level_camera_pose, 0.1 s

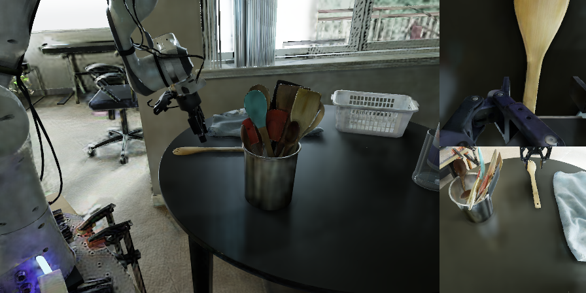R -67 435 940, 32 95 0, 2 0 100, 66. Camera 497, -2 45 89, 100 3 0
R483609485532595500502500600066

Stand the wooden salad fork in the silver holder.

R485608485534594499503500600066
